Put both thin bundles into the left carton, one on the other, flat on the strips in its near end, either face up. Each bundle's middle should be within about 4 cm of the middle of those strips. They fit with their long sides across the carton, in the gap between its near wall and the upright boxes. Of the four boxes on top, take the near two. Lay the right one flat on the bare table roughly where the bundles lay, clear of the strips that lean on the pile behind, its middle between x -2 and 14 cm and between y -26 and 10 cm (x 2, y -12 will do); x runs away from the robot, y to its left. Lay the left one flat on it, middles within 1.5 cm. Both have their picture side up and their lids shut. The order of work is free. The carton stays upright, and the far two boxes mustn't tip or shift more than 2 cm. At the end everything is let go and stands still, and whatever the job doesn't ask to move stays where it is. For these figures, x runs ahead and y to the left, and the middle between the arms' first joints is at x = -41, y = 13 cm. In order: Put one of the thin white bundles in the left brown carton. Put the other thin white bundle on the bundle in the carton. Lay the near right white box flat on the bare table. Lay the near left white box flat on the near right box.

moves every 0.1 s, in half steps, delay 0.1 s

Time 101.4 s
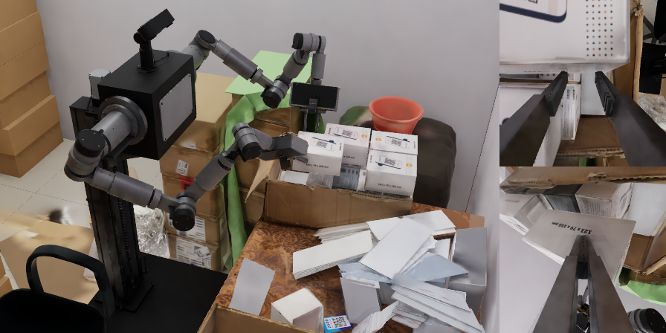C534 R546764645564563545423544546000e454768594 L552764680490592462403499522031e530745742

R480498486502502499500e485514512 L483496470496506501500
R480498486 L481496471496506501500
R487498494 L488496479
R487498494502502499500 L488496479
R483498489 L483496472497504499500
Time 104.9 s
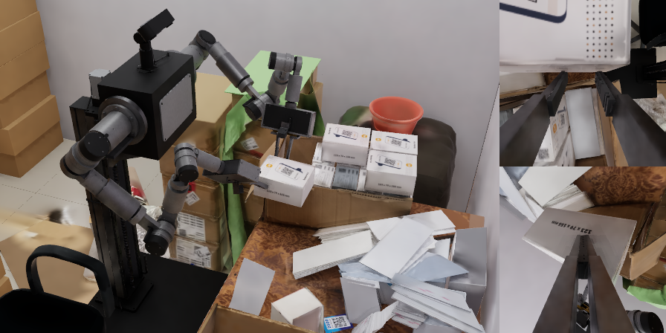C534 R514765611571562533433545559000e439783586 L525766644484592465408499539031e518745714

R484508486 L483506470
R484510485500502500500 L483508470
R484510485 L483508470496504499500
R484510486 L483506470
R484510486502502499500 L481506471498504501500
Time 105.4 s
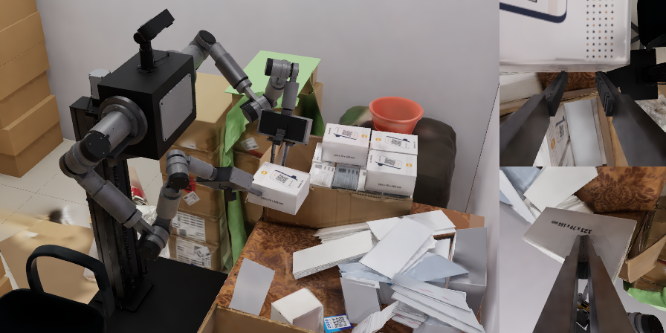C534 R509767606572562532434545560000e435785584 L522769638483592465409499541031e516746711

R484510485 L481508471
R486514486 L483510472496504501500
R489516487500500500500 L486512473
R489516487 L486514473
R487516488502502499500 L484514474496504499500
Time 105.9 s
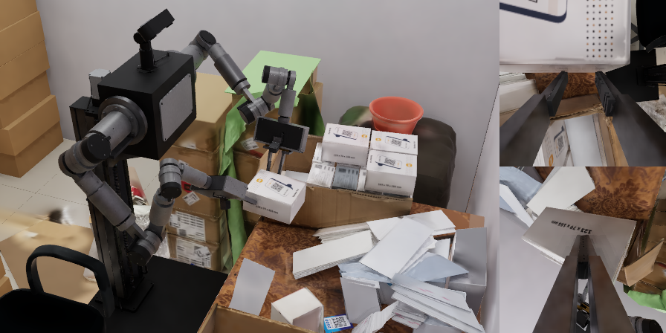C534 R506772601572562531435545562000e429789582 L519773633482592465410499543031e514746709

R488516490e470514506 L484514474
R489518487 L486514473
R489516487499500498500 L484512474
R494508496 L489504481
R494510496 L489506481498504501500
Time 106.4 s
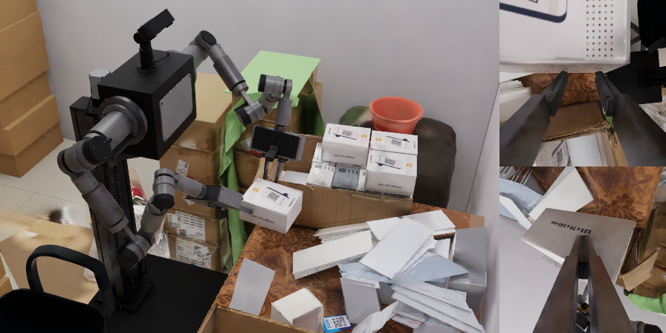C534 R502777596572563529436544563000e422792581 L516778629482592465410499544031e511748707

R490516491502500499500 L487514477
R488520490 L487516475
R490518491500502500500 L487514475
R490518491 L485514476496502501500
R490520489 L484516474
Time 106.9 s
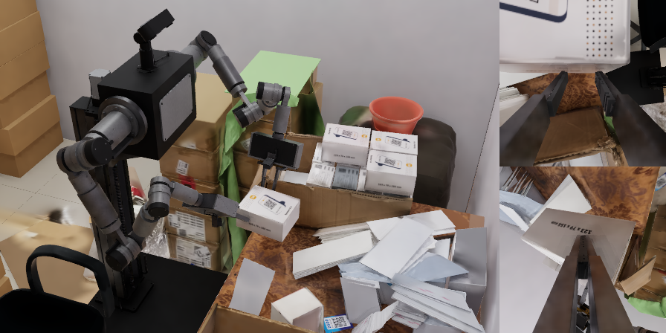C534 R500782592573563528437544564000e414795581 L514782625482592466411500546031e510749706

R490518489 L487516475496504501500
R494510496 L491508482
R495512498502500499500 L490508484
R494518496 L489516481
R492522495 L488520479e503500503
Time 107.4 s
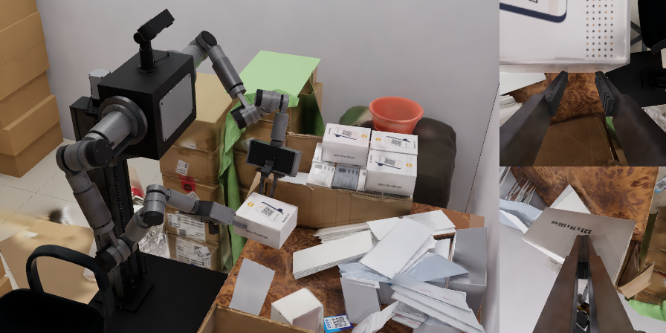C534 R498786589573562527438545564000e407796581 L513787621481592466412500547031e508750705

R492522495 L488518479e505498502
R494522494502500499500 L489518481
R494524494 L489520481498502501500
R492522495 L489520481
R495512498 L490510484
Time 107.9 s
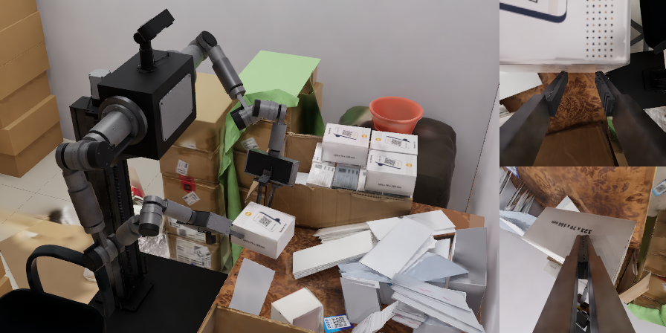C534 R496792586574562527438545564000e398798582 L511793618481592466412500548031e508751705

R497514503e488500515 L493510488
R498522501e481500518 L493518488
R498524501 L491522486
R498524501501500502500 L493524486e502504506
R496526501 L493524486e504504505
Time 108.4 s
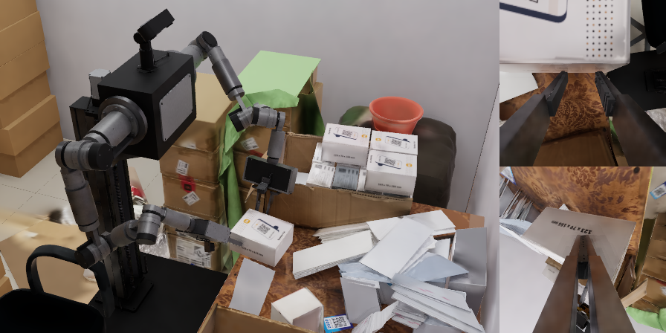C534 R495798584574562526438545564000e392798585 L510799616481592466412500548031e506753705

R496526501 L493522488
R498524501 L491522488496504501500
R499514503 L494512489
R499514504 L494512489
R499522503 L494520489
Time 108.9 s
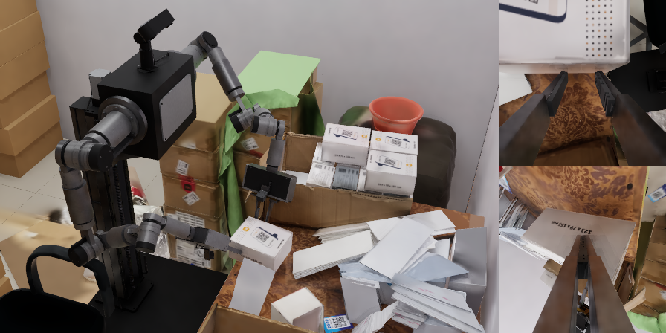C534 R494805583573563526438545565000e387798587 L510805615481592466413500548031e506754705

R499526503 L494522489
R499526503 L494524489
R499526503 L494524489
R499526504 L494524489
R499526504 L494524489
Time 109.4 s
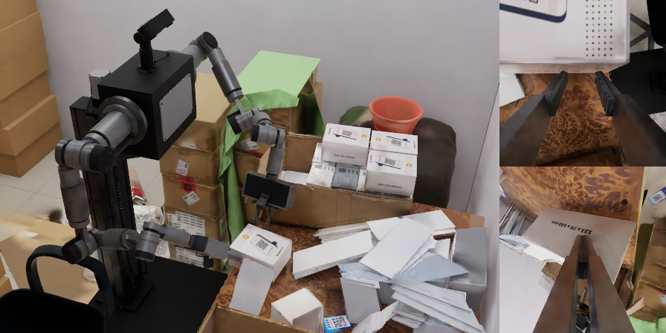C534 R494812582573563526438545564000e382797588 L509813614481592466413500549031e505757706

R499514504 L495512491
R499514504 L495512491
R500522506e490496519 L495520493
R495512498e491498510 L499510504
R491500486 L505498515
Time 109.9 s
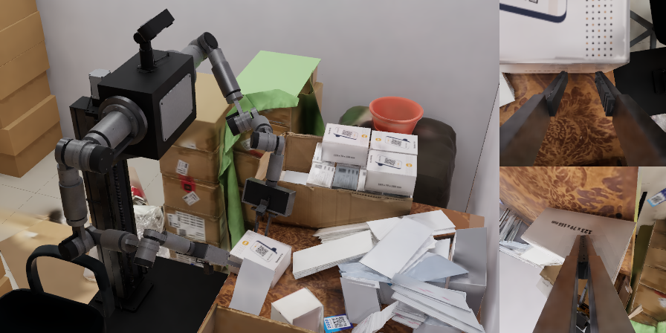C534 R493817582573563526438545564000e380797590 L509818614481592466413500549031e504759706

R489496481 L509496520e499518515
R487498477 L513498523e496518512
R491452480 L509452518
R493406486 L507408514
R495394487 L507394512
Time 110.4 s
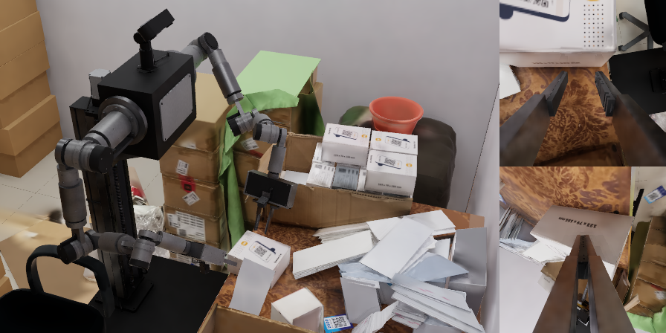C534 R491810579573562529437543565000e382797586 L510810617479591464413500550031e505760709

R495394485 L507394512
R498440490e550498473 L505440507
R501486497e512500504 L503486501
hold
hold
